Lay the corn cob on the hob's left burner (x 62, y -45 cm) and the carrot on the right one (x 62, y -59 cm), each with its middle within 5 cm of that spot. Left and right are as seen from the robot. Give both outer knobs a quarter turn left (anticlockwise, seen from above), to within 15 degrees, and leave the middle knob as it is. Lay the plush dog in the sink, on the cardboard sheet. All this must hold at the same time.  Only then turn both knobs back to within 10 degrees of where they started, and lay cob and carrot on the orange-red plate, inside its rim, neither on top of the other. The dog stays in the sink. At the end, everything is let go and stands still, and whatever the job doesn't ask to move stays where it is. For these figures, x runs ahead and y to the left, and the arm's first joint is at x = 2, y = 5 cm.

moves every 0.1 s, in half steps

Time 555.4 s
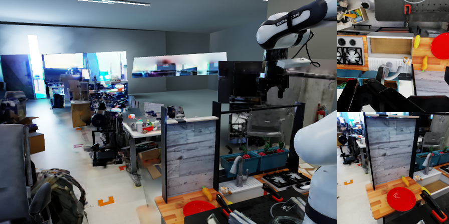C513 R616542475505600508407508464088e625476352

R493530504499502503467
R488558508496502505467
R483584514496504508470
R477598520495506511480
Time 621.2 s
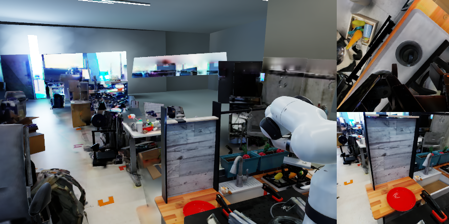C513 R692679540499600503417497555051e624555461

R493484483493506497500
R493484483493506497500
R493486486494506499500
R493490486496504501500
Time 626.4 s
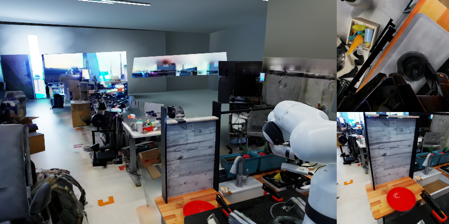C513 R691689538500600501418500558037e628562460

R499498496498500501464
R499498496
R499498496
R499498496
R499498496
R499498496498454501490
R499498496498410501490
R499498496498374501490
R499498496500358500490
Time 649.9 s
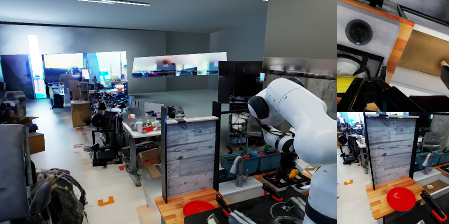C513 R669673531487599512424498435079e611536459

R595524537485468481500
R573526533488474486500
R562528531489476488500
R554528529489478488500
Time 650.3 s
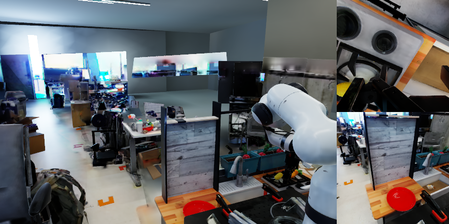C513 R680674533492599506432499427079e615541460

R548524528492480488500
R544522526492482488500
R537522523492484491500
R532520522492486491500
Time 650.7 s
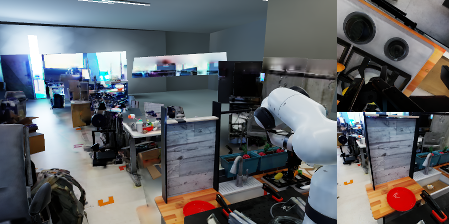C513 R686674535495600504437500423079e618545461

R528520520493486493500
R525520519493488493500
R524520518493488493500
R524520518493488493500
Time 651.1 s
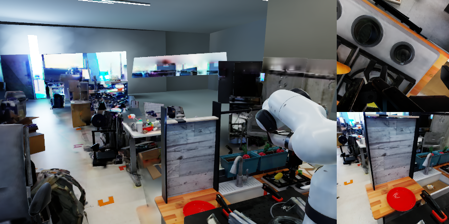C513 R689674536497600502440500420079e620548461

R518520516494490495500
R512520514495492496500
R508518512495494496500
R505518511495494496500
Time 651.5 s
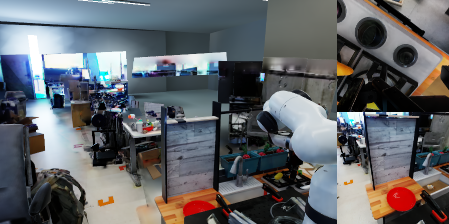C513 R690675537498600502441500419079e621549461

R503516512495496496500
R503516512495496496500
R503514512
R502510513
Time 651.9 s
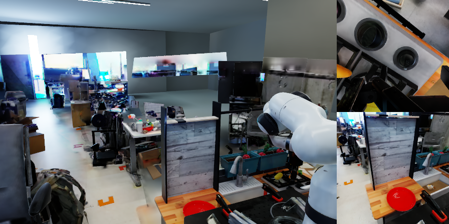C513 R691677537499600500443499418079e622551461

R501504512
R500498510
R499494506
R499494503
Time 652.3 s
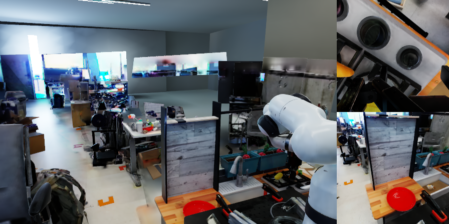C513 R691677538500600500443499418079e622553461

R499496498
R499498498
R498498497
R498498497
R498498497
R498498497
R498498497
R498498497
R498498497
R496498498
R496498498
R497498499
R497496499
R496496501
R496496501
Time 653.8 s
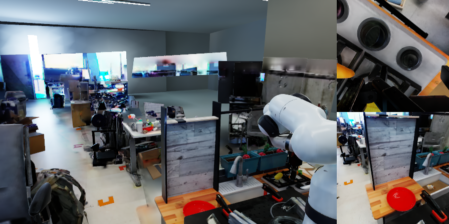C513 R691677538500600500442499418079e622553461

R494516499501500502472
R493532497500498500472
R494542499500498500475
R501546502502498499485
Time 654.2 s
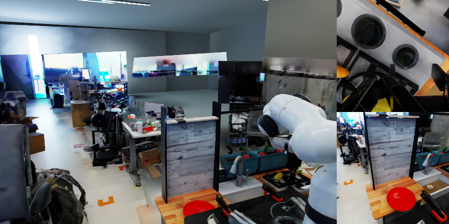C513 R689679537498600499442498418054e622553461

R509548503502498496494
R514546507
R516538513504498495500
R517536518504498495500
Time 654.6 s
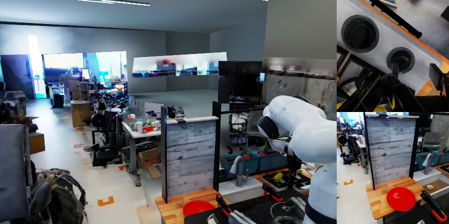C513 R688683535497600497442496418051e622555461

R518536519507500496500e528534495
R518538519507500496500e530534494
R520540518505500494500
R520534518504500495500
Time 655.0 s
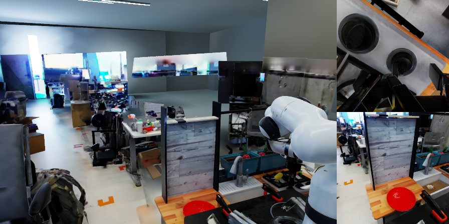C513 R688685535496600498443496418051e624556461

R520528518503500493500
R520524518504500492500
R516522516503500493500
R517522515503500493500
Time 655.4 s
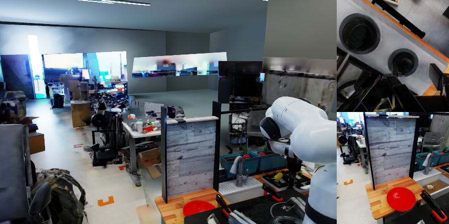C513 R688686536496600498442497418051e625557460

R517522515503500493500
R516520513503500493500
R512516511
R506508508
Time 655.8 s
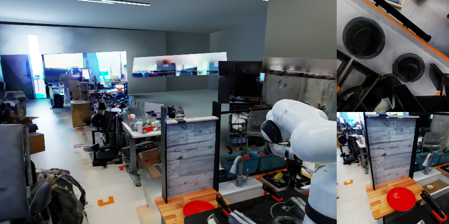C513 R690689537499600499442499418051e626560460

R502500506
R501494504
R500492500
R501494497
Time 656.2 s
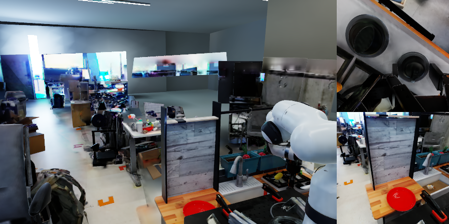C513 R690689538500600500442500418051e626561460

R499496496
R499496496
R499496496
R499496496
R499496496
R497496495
R497496495
R497498495
R497498495500500500460
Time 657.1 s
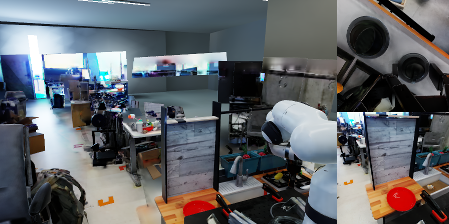C513 R691689538500600500442500418049e627561460

R495496496501500502460
R496496498501500502460
R496496501501500502463
R496496501501500502464
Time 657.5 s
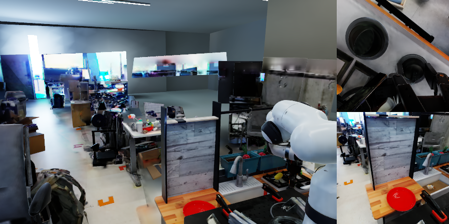C513 R691689538500600500442500418037e626561460

R496496501501500502464
R496496501501500502464
R496496501
R496496501
R496496501
R496496501
R496496501501544502490
R496496501501590502490
R496496501500624500490
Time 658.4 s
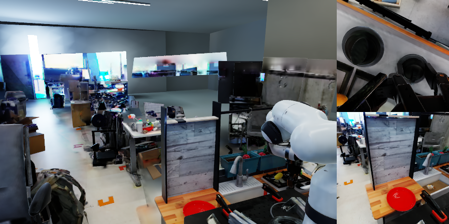C513 R691689538499600501424500435037e626561460

R496496501498640501490
R496496501496648501490
R497496499496650501490
R497496499494652502490e499510498
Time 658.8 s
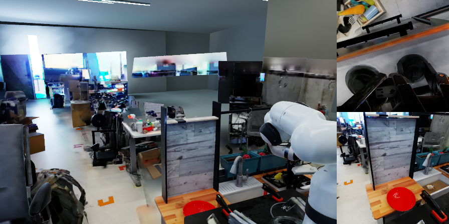C513 R691689538500600503400500505037e624562460

R497496499495652503490e503510498
R498496497495608503490
R497496495495564503490
R497496495494530502490
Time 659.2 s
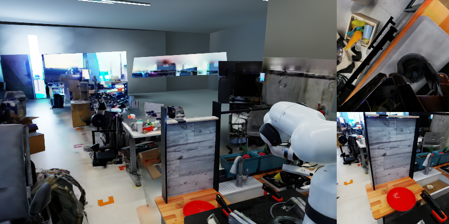C513 R690689538501600503416499554037e624562460

R497496495492514503490
R497496495492506503490
R497496495492504503490
R497496495492502503490
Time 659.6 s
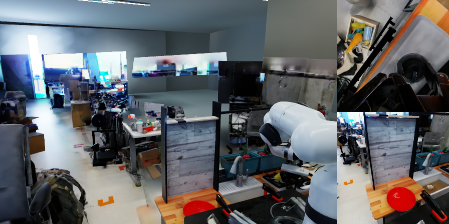C513 R690689538501600503418499557037e624562460

R497496495492502503490
R497496495492502503490
R498496494492502503490
R497496495492502503490
R497496495492500503490
R497496495492500503490
R497496495492500503490
R497496495492500503490
R497496495492500503514
R497496495492500503514
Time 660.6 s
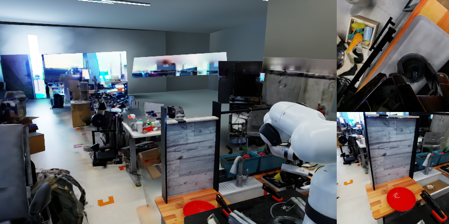C513 R690689538501600503418499557040e624562460

R497496495492500503514
R499498496494500502508
R501504497
R502510499
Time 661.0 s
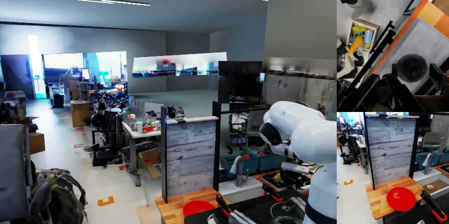C513 R690687537499600501418499557051e624561460

R503512501
R504512502
R504512502
R504512502
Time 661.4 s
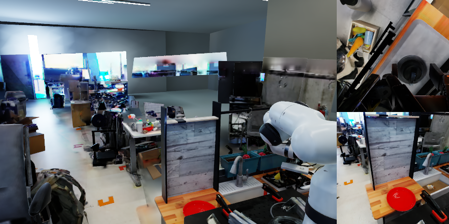C513 R689688537499600500418499558051e624561460

R505510504
R507478503
R507446503
R504418502
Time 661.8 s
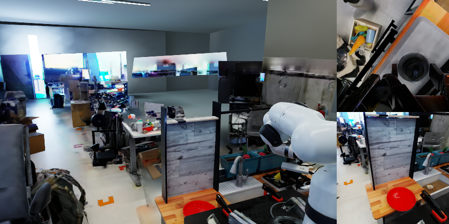C513 R691686537501600500418501557051e624561460

R496400501
R487416492
R483442485499502506500
R481468479499502506500
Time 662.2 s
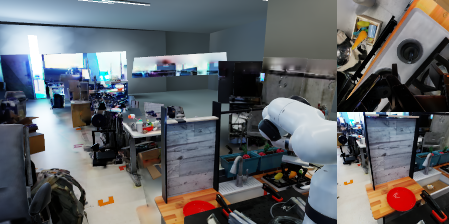C513 R692677540502600501418501557051e622556461

R483484478
R485488478
R485488481
R487486485
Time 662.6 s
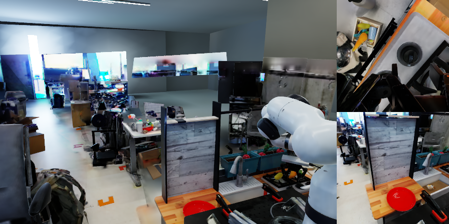C513 R691676538502600500418502558051e621554461

R491490487
R495494489
R498500494
R501504497
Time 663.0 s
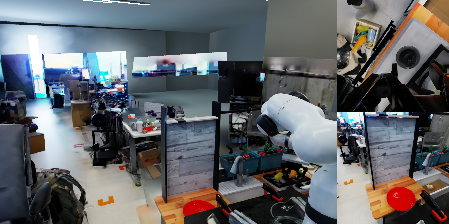C513 R690674537500600500418500558051e620552461

R503504501
R503504505
R504502507
R504502507
R504502507
R504502507
R504502507
R504502507
R518506516508498497500e510512500
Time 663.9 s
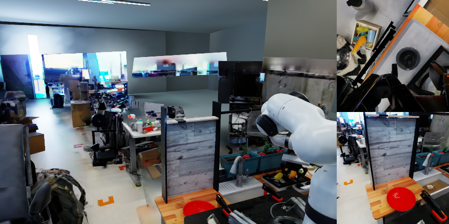C513 R690674537500600500418500558051e620552461

R556514539523498491500e523530499
R606520563543496481500e540554495
R655526571555496470500e554578490
R682528555557498459500e565596485
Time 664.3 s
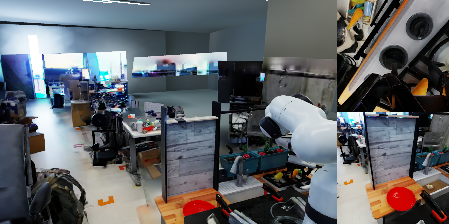C513 R705674545509597521418496557051e625555460

R677528530548502457500e563598482
R633526514533502463500e546584483
R573520511519500478500e527562486
R527514518510498486500
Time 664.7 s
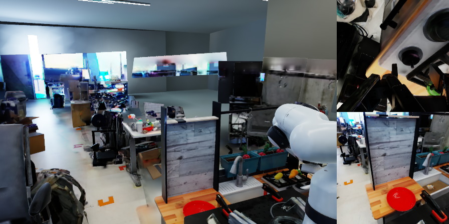C513 R726676545524590536419499558051e632564459

R500508522506496491500
R496504519503496493500
R498506511503496493500
R500508507501498494500
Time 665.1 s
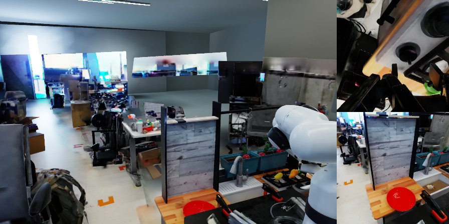C513 R725676547525589538418498558051e632566458

R501508502
R500508500
hold
hold
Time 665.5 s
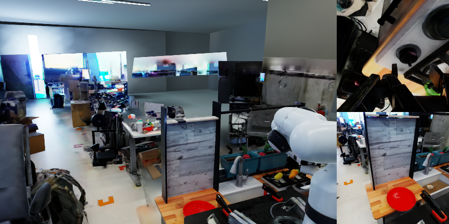C513 R725678548527589538418501557051e632568458

hold
R503496501
R503496501
hold
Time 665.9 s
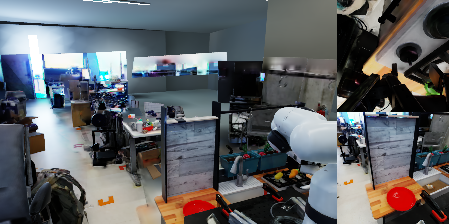C513 R726677548527588538418501557051e631568458

hold
hold
R499508503e511504498
R505526511e530526487
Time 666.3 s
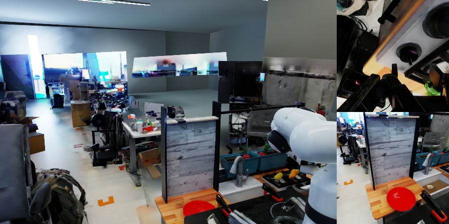C513 R726677548527588538418500557051e632569458

R513548520498498501500e557552473
R520566525e579578456
R525568526e587588446
R523554523504500499500e576580448
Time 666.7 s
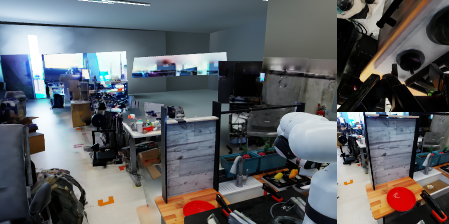C513 R727685550526590536418501557051e639575454

R516534520506500498500e553558461
R508516519506498498500
R501504516
R499500513
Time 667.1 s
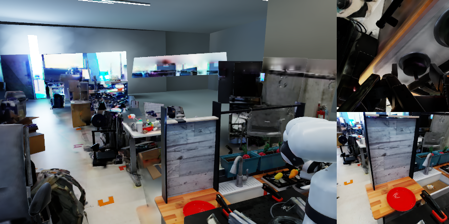C513 R729688551527589537418500558051e644581451

R500500510
R501500504
hold
R502504499
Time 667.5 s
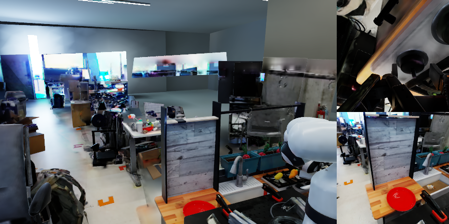C513 R729687552527588538418500557051e645581450

hold
hold
hold
hold
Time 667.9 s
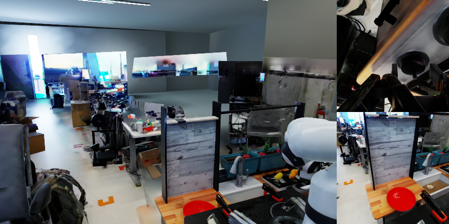C513 R729688552527588538418500557051e645581450

hold
R500498500500500500460
R500500500500500500460
R500500500500500500460
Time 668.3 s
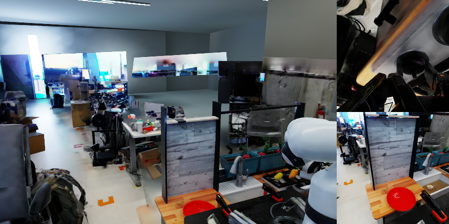C513 R729688552527588538418500557037e645581450

R500500500500500500462
R497498499498500501464
R497498499498500501464
R497498499498500501464
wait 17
Re498494504
R498498497499504503490e496494505
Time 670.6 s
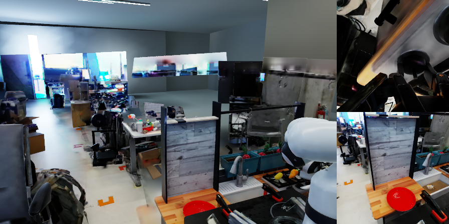C513 R729688552527588538418500557036e645581450

R498500497499510503490e496494505
R498500497499516503490e495494503
R498500497498520504490e495494503
R497500495499524506490e495494503
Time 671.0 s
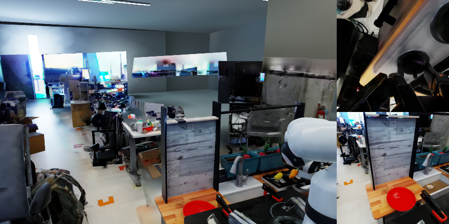C513 R729688552529589536422500563036e645582450

R497500495499528506490e495496503
R497500495501532504490e495496503
R497500495501536504490e495496503
R498500494501538502490e495496503
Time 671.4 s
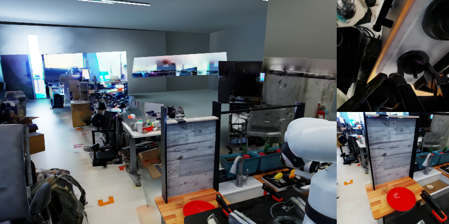C513 R729688552533589532433499574036e645582450

R498500494502540503490e495496503
R498500494504540502490e495496503
R498500494506540501490e495496503
R498500494504540499490e495496503
